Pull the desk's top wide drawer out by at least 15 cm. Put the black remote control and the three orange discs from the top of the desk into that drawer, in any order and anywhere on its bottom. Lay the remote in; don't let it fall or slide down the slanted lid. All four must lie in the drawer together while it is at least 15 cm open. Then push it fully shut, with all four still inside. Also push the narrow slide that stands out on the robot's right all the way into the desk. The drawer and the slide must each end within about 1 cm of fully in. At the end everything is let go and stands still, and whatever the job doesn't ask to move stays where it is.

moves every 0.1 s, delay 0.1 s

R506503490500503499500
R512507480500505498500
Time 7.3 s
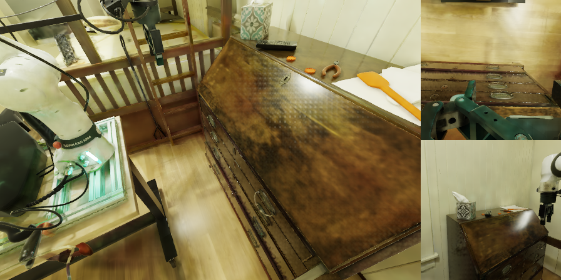C546 R448557402490599499456496590088e347466352

R519511468500508497500
R524514460500510496500
R525515457500510495500
R525515456500510495500
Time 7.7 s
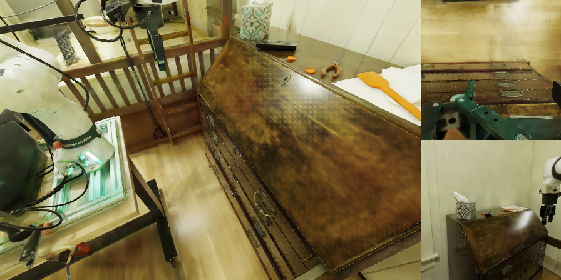C546 R453560392492600501465496593088e347466353

R525515456500510495500
R525515455500510495500
R519512467500507496500
R518512467499507496495
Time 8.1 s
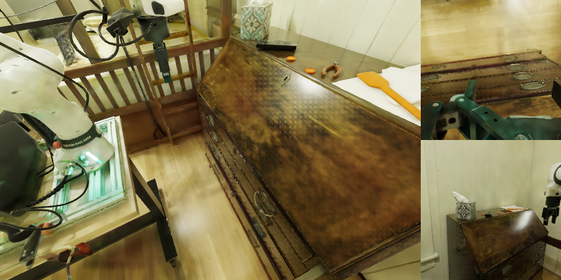C546 R459564380496600502475497597088e348465354

R519513465499507495495
R522514459499509495500
R517512467499507496500
R517512465499507496492
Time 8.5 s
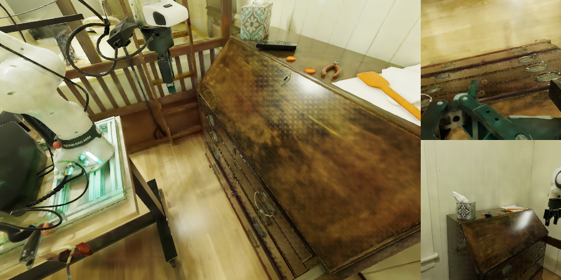C546 R464567371499600502484498599083e350465355

R518513464499508495492
R520515458499509495495
R515512466499507496500
R515513464499508496493
